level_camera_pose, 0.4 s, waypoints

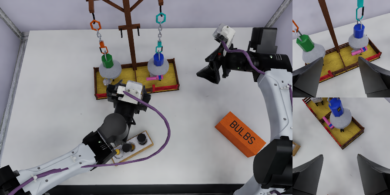R 183 680 384, -79 47 40, 51 15 85, 69. L -58 673 310, 21 3 98, 97 13 -22, 72. Camera 899, -2 93 37, 100 2 0
R546670346421547540551515585069 L486668327521503598597513478072

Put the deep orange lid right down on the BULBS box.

R556674335437563544562507578075 L472670324521523595594521474072
